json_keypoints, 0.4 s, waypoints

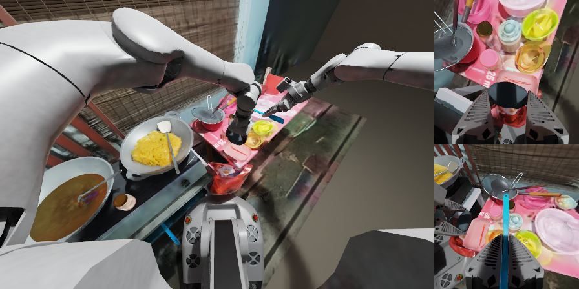R 625 -275 142, 31 43 -85, 81 -58 0, 15. L 519 -93 53, 22 2 -98, -45 -89 -12, 103. Base. Head 0 54. Camera 55 23 619, 60 -1 -80, -3 -100 -1
{"right": {"points": [588.0, -327.0, 243.7, 611.3, -265.1, 142.1, 639.4, -285.3, 142.1]}, "left": {"points": [493.4, -95.1, 170.0, 491.5, -147.4, 45.7, 547.0, -38.5, 60.0]}, "base": [0.0, 0.0, 0.000], "head": [0.000, 0.939]}

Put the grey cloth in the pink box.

{"right": {"points": [588.0, -327.2, 243.9, 613.4, -266.7, 142.3, 637.1, -283.8, 142.3]}, "left": {"points": [493.2, -113.3, 112.0, 490.8, -164.1, -12.0, 545.2, -58.8, 1.1]}, "base": [0.1, -0.2, 0.000]}
